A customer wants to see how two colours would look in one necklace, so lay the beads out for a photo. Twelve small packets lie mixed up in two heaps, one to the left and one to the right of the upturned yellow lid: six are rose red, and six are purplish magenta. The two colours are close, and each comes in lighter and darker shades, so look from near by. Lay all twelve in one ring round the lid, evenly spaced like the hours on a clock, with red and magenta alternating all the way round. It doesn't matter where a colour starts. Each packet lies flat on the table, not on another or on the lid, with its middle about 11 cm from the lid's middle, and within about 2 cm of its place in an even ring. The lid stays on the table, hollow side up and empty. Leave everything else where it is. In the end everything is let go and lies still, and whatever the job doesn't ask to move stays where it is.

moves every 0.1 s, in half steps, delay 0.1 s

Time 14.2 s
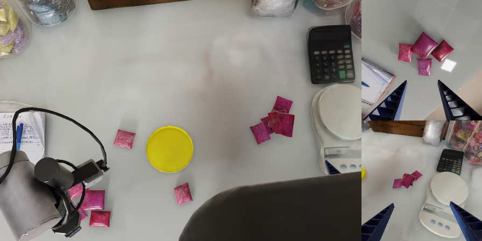C573 R585690292470559575593499537104e624605190 L438710263499600500561500421059e396610230

hold
hold
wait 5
L500528500500500500491
L500558500500502500491
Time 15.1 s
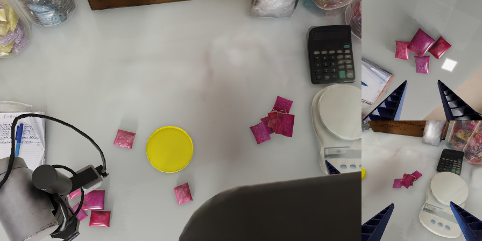C573 R585690292470559575593499537104e624605190 L438712264500600501561501421056e396612228

L500568496498502500494
L498562496
L498546498
L500534498
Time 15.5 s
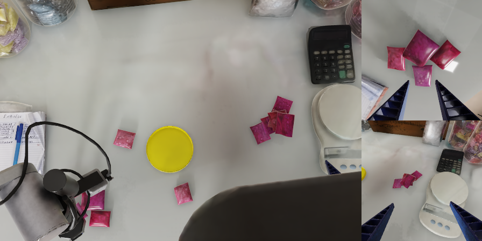C573 R585690292470559575593499537104e624605190 L438724263500600500560500420051e399618228

L500520500500502500460
L500510500500502500460
L500502500500500500463
L500502500500500500470
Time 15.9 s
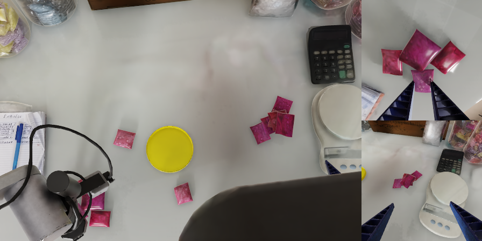C573 R585690292470559575593499537104e624605190 L438726263500600500560500420031e400620228

L500498500500500500470
L500494500500500500470
L505464507500502500490
L509434511500504500490
